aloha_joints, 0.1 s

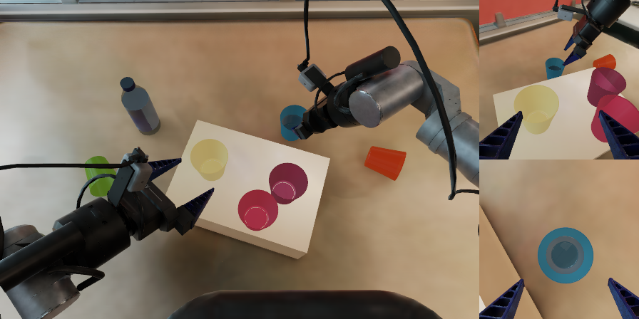R joints -71 -52 65 -71 -84 51 -97, 548 -168 130, 38 33 -86, 65 -76 -1, 93. L joints 1 63 -13 -144 46 32 73, 351 84 275, 62 -69 -36, -70 -70 13, 87. Camera 147 3 850, 38 -1 -93, -2 -100 0
[0.019, 1.092, -0.233, -2.518, 0.801, 0.558, 1.270, 0.84, -1.236, -0.910, 1.138, -1.244, -1.463, 0.891, -1.688, 0.90]

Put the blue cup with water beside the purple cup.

[0.040, 1.116, -0.120, -2.570, 0.801, 0.647, 1.167, 0.85, -1.236, -0.910, 1.138, -1.244, -1.463, 0.891, -1.688, 0.90]
